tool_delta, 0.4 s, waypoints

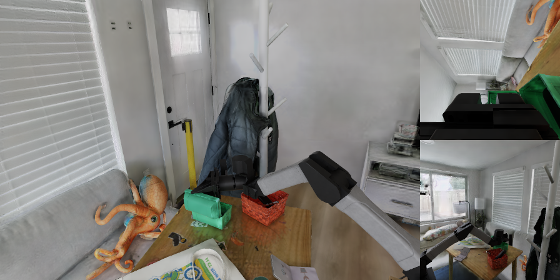R -84 486 739, -100 6 2, 6 100 5, 5. Camera 623, -2 36 93, 100 6 0

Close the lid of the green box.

R498508507501499498495
